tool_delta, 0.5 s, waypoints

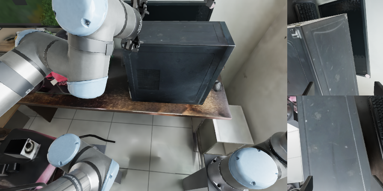R 219 246 576, -32 94 -13, 24 22 95, 88. L -12 266 470, 29 56 78, 24 -83 50, 88. Camera 748, -3 82 58, 100 4 0

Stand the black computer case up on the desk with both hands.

R559512548514475482500 L435520539511504458500
